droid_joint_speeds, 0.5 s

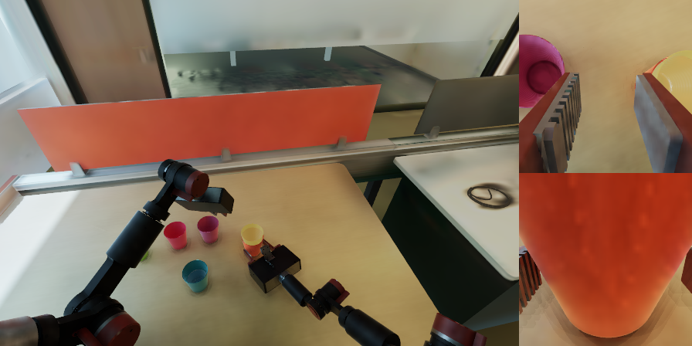R joints 135 -101 -153 -16 32 -18 10, 611 16 33, 80 55 -26, 56 -83 -1, 70. L joints -125 -111 115 -75 2 87 -20, 636 129 190, 40 -23 -89, -23 -96 14, 26. Torso joints 617. Base. Camera 102 -2 783, 78 1 -63, 0 -100 0

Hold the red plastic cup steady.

[0.07, -0.12, -0.06, 0.25, -0.07, -0.08, 0.16, 0.00, 0.00, 0.00, 0.00, 0.00, 0.00, 0.00, 0.00, 0.63, 0.000, 0.000, 0.000, 0.000]
